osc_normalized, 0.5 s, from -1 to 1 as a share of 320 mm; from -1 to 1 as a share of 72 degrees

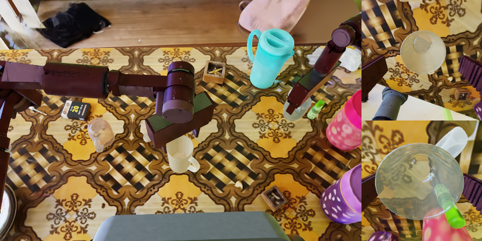R 539 -405 82, 0 0 -100, 64 -77 0, 92. L 366 -1 172, 1 1 -100, 46 -89 0, 91. Camera 23 8 898, 49 -2 -87, -3 -100 0

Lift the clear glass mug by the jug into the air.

[0.001, -0.001, -0.016, -0.003, 0.002, -0.008, -0.84, 0.000, 0.000, 0.000, 0.000, 0.000, 0.000, -1.00]
